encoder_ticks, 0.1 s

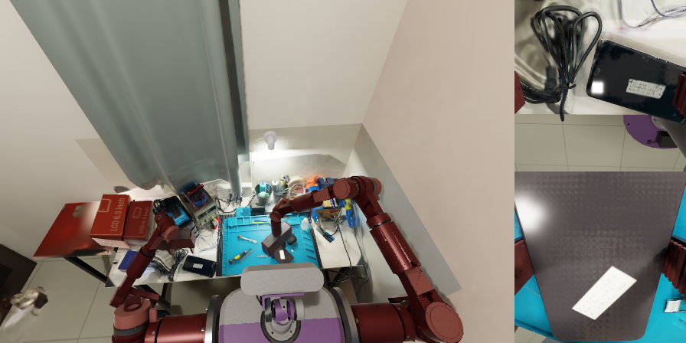R joints 11 104 116 74 -41 41 14, 393 -55 13, -7 -6 -100, 64 -77 0, 75. L joints 50 62 -59 -114 -54 129 -51, 378 407 108, 0 1 -100, 2 -100 -1, 92. Camera -100 40 1159, 68 -1 -74, -5 -100 -3
2177,3227,3373,2891,1586,2517,2211,75,2613,2756,1377,749,1437,3510,1467,92

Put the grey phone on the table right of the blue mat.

2174,3224,3377,2891,1580,2518,2215,56,2613,2756,1377,749,1437,3510,1467,92
